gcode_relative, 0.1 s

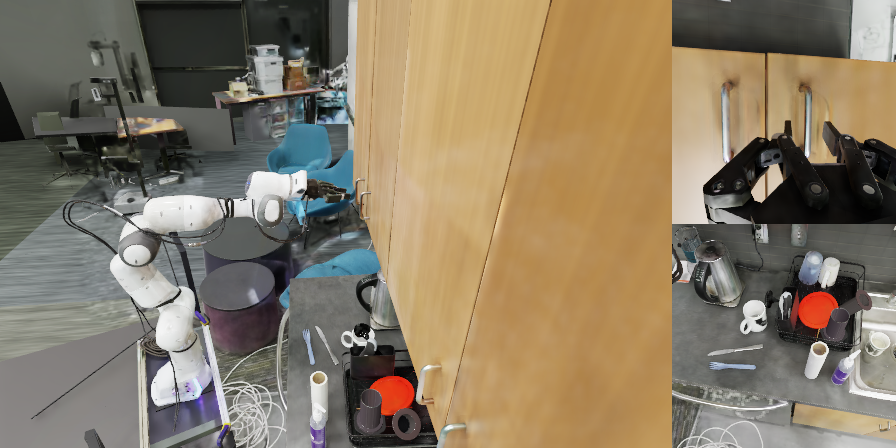R 635 -36 609, 95 -15 -26, 15 99 1, 41. Camera 81 -1112 1205, 37 77 -51, 90 -43 0

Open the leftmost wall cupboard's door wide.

G91 G1 X7.6 Y0.8 Z-0.8 A0.0 B0.0 C0.0 S40.7
